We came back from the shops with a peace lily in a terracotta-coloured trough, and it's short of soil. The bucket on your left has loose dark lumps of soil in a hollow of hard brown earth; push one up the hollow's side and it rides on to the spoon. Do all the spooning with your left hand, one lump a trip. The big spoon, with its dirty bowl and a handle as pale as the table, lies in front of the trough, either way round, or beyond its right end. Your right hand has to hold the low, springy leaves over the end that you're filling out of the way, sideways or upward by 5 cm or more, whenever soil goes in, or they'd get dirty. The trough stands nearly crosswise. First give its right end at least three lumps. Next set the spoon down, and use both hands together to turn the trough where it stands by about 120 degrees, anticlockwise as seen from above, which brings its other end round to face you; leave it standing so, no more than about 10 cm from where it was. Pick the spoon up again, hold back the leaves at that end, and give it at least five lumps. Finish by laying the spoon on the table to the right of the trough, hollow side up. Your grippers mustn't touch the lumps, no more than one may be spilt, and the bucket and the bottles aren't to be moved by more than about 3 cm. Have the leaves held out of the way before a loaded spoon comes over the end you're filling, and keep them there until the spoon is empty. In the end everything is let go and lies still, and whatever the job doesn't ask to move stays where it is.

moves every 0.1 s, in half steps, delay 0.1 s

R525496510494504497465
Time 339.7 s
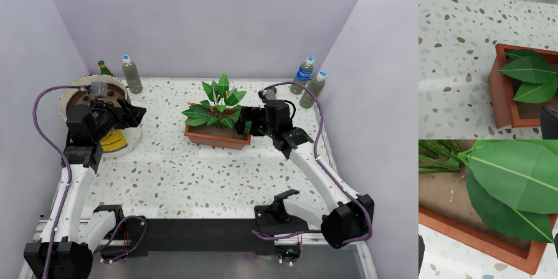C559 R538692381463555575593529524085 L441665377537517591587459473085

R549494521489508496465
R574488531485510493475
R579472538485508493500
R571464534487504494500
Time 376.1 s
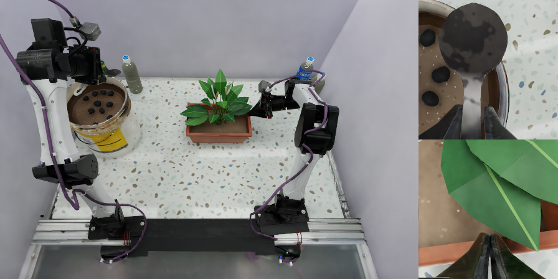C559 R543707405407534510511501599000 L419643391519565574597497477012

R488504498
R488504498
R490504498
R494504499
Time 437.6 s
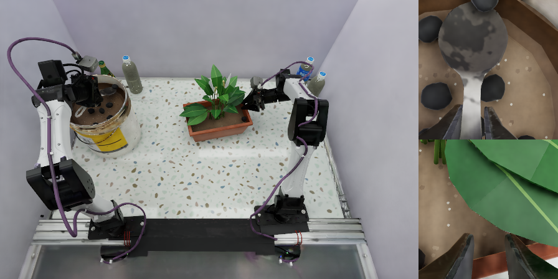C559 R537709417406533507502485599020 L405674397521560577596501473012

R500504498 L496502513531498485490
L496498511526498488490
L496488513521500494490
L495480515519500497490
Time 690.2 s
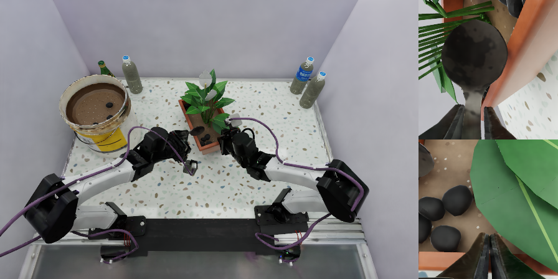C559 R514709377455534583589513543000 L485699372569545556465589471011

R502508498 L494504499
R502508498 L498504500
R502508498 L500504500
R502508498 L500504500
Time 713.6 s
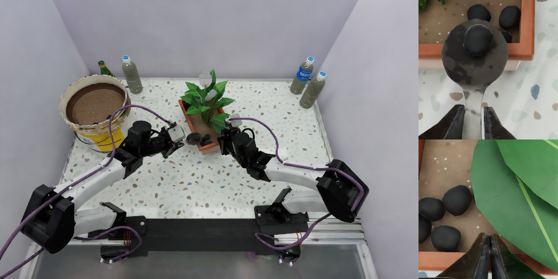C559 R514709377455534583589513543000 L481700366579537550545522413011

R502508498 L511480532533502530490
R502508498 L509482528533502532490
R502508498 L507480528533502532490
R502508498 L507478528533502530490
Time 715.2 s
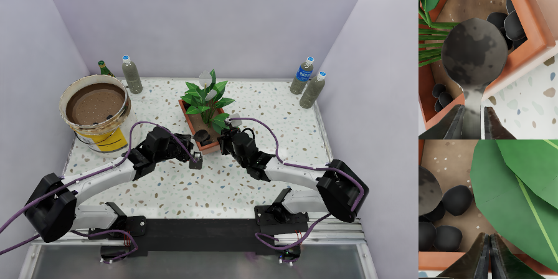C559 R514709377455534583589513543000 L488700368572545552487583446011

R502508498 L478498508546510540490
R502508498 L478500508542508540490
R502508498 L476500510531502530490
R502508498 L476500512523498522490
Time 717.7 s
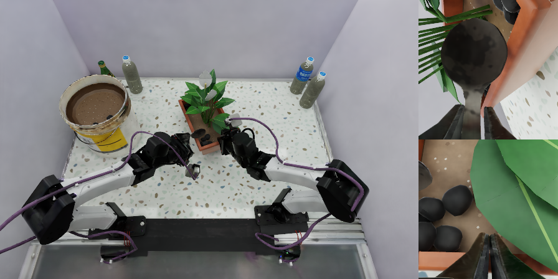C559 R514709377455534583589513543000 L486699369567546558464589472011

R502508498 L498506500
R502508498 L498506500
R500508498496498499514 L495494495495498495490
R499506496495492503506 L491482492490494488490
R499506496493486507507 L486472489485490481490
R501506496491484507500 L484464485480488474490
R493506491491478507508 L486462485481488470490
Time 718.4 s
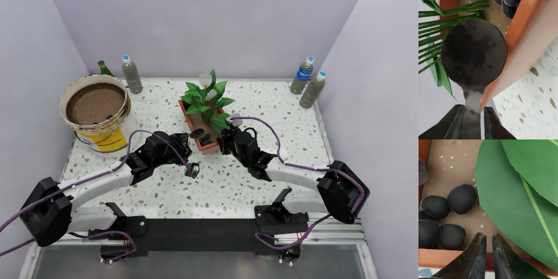C559 R513709377451534580587516547004 L484698369566547558467588466011

R490506488493476505508 L492460485481490468490
R490506486496476501512 L498456486482492464490
R490506486498478500507 L505454485482492462490
R490506486498484498511 L507450485485494459490
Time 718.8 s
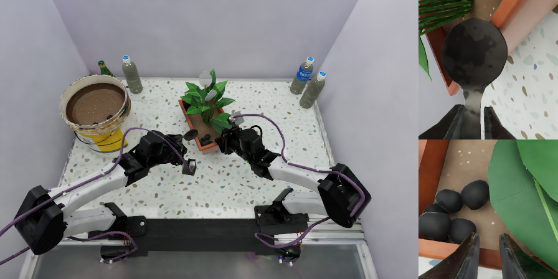C559 R512709376441534573581521555015 L479698367563550559477585453011

R492506488499490496507 L515442486487496455490
R493506491499494496510 L518432489490498454490
R493508493499498496506 L522424490494498450490
R493508493499498494506 L524418492497498449490
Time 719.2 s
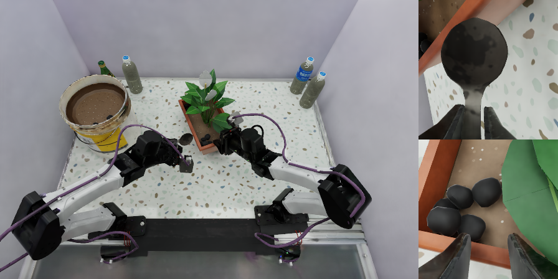C559 R511708375437533570578521559026 L475701364561554558489578439011

R495508493499498494500 L526412492499498447490
R499510496504498489500 L526412492499498447490
R499512496509496483500 L526414492499500449490
R499514494512494480500 L526416492501500449490
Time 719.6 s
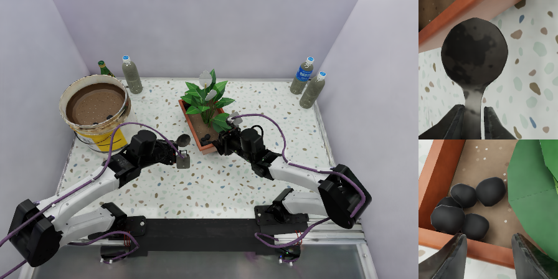C559 R510708374436533570577519561029 L472700362563552558504572431011

R499514494514494478500 L525416494501500449490
R499512496514494476500 L525416494501500449490
R498510498516494476500 L524418492501500449490
R498508498516494476500 L524420492501500449490
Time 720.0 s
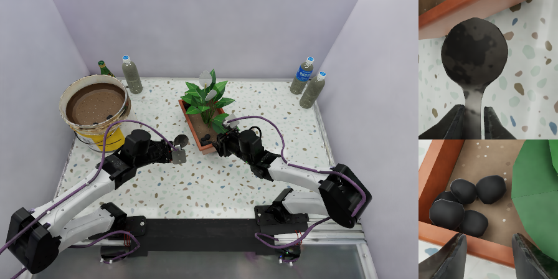C559 R510709374436533570576508565030 L470698361564550558518564425011

R498506498516494478500 L524420490501500449490
R498508498514494480494 L524424490498500451490
R496508497509496483494 L522428490498500453490
R497510495507498485490 L522430490498502453490
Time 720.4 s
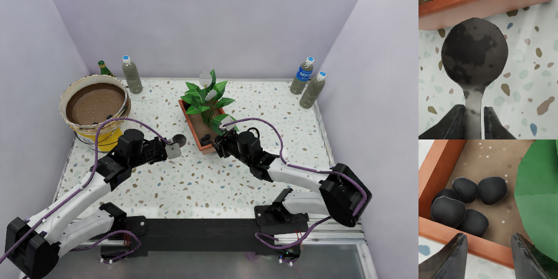C559 R509708373436533569573498568026 L468696359566547559533553422011

R496510497506500487494 L522428490500502453490
R500510500504502487500 L528428493507506461490
R500510500504502489494 L530430493508508463490
R498510498504502489494 L530434493508508465490
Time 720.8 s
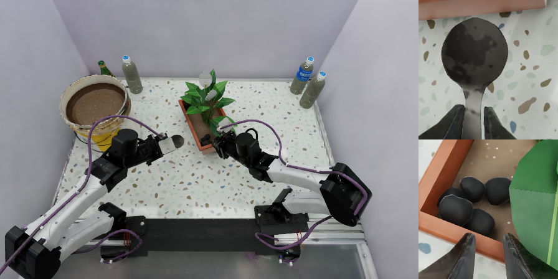C559 R508708372435533569572495570017 L466695358566545560544542420011

R496510497504502487492 L529434497512508467490
R498510500504502487500 L528434501517510472490
R498510500504502487500 L532434501520512475490
R500510500504502487500 L532436503522514477490
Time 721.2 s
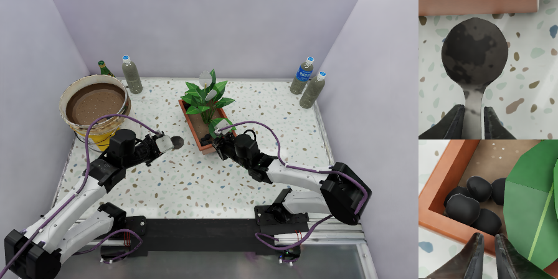C559 R507708371435533569570491570007 L466694357567544560548535420011

R500510500504502489494 L532436503524514480490
R498510500502502490494 L532436505524514480490
R500510502499504492500 L529438507523512482490
R500510502499504492500 L527444511523510484490
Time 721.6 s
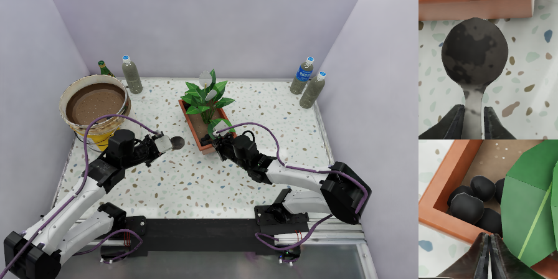C559 R507708370435533569570489571000 L466693355569542559548534419011

R501510504499504492500 L522452514521506485490
R503510505499504494500 L518458515518504489490
R503510505499504494500 L512468514515502492490
R502510502499504494500 L506478511511500496490
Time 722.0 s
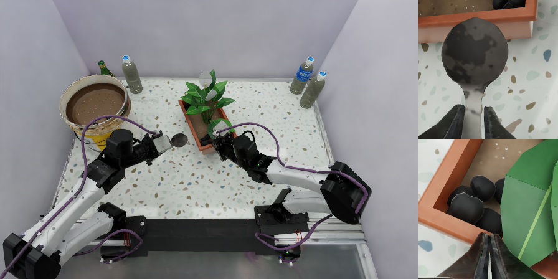C559 R507708370435533569570488571000 L469689356573535558547536419011

R500510502499504494500 L503486509509500497490
R502510502499504494500 L501494506
R501510504499504494500 L499498504
R503510505499504494500 L500504500
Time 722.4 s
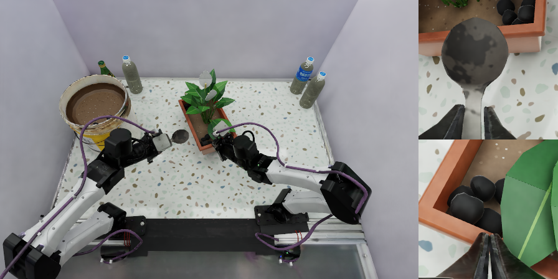C559 R507708370435533569570488571000 L470686357574531560548538421011

R502510502499504494500 L498506500
R502510502499504494500 L498508500
R500510502499504494500 L496506499
R501510504499504494500 L498506500
R501510504499504494500 L498504500
R503510505499504494500 L498504500
R502510502499504494500 L498504500
R502510502499504494500 L498504500
R500510502499504494500 L500504498
R501510504499504494500
R501510504499504494500 L498504500
R503510505499504494500 L498504500
R502510502499504494500 L498504500
R502510502499504494500
R500510502499504494500
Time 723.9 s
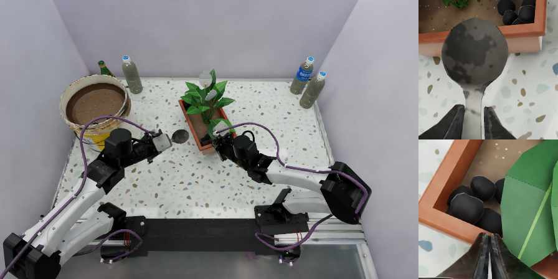C559 R507708370435533569570488571000 L470686357574531560547539421011

R502510502499504494500
R501510504499504494500
R503510505499504494500
R502504502499504494500
R500496500499504494500
R500490498499504494500
R500480500499504494500
R500478478499506496500
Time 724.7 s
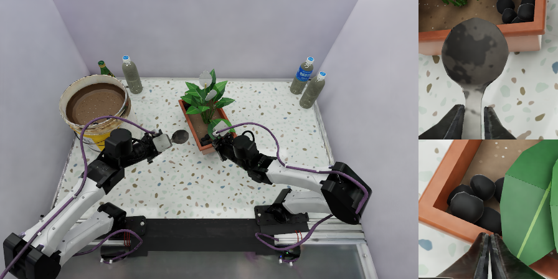C559 R507708370436534569570488571000 L469686357574531560547539421011

R497478457498508498500
R504464440500512502500
R506434440506518515500
R522400457508524526500 L519500495496498497490
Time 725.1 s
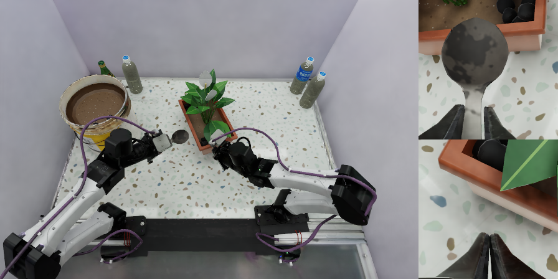C559 R509713360439545566567484573000 L469686357574531560547539421011

R536386470507528530500 L536498492495498495490
R542390481505528529500 L549498488493498495490
R549384500505528529500 L559492490492494488490
R549378512505526529500 L566480495494488485490
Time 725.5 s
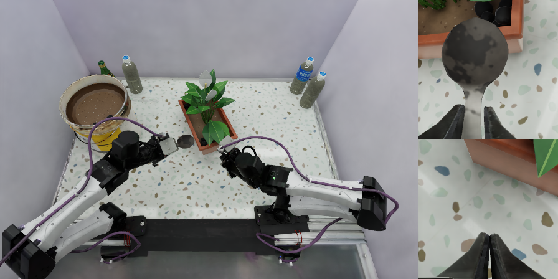C559 R517707352444545570572485567000 L475689354575535556544536418011

R555372524505526531500 L576470497495486481490
R559374532505526529500 L585464500495484479490
R559378534505522529500 L586454505496482475490
R555382536505518527500 L592440510497480471490
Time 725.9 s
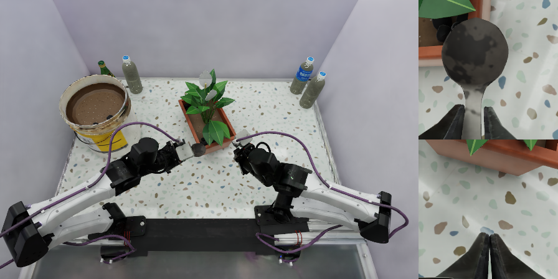C559 R529699354452544576581488558000 L486695349575540552543531415011

R528396525508508526500 L568428516501480470490
R525396522510504524500 L574428521503478468490
R526390525514502525500 L579434524501478468490
R539374533518506527500 L596440522499478467490
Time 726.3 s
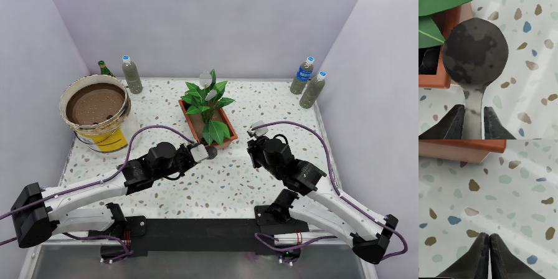C559 R540695357460549578587492549000 L497695348574540555547527416011

R523376530522504526500 L578442517499482469490
R520378528525500522500 L577440523501480468490
R521380530525498519500 L582438532502476466490
R542372542525506519500 L599442539502474466490
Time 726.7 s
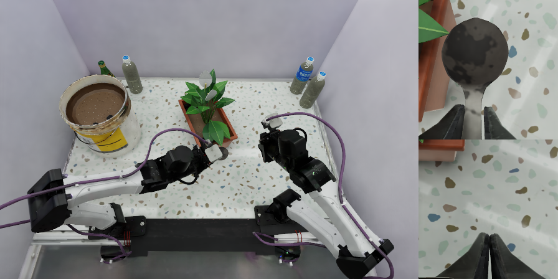C559 R550690360466550579591497541000 L508696348572539557552524418011

R526378539528504515500 L582446532501480468490
R520380538529498511500 L577450534501478468490
R522382538529498509500 L578448542501474468490
R547372547531508507500 L595448551504472466490
